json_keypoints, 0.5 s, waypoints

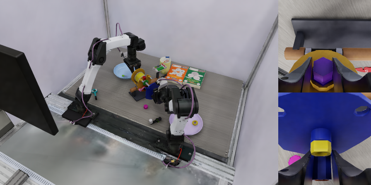R 253 -73 97, 48 84 -25, 87 -50 0, 23. L 360 119 132, 0 0 -100, 87 -49 0, 24. Camera -623 -412 1006, 65 33 -69, 45 -89 0
{"right": {"points": [195.0, -173.1, 127.5, 234.6, -61.9, 96.9, 271.8, -83.4, 97.0]}, "left": {"points": [360.7, 119.0, 251.5, 379.5, 108.5, 131.4, 341.2, 130.1, 131.6]}}

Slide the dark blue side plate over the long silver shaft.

{"right": {"points": [197.1, -168.8, 127.4, 246.1, -63.2, 96.8, 263.4, -73.1, 96.8]}, "left": {"points": [360.8, 118.9, 251.5, 369.0, 114.4, 131.5, 351.6, 124.2, 131.6]}}
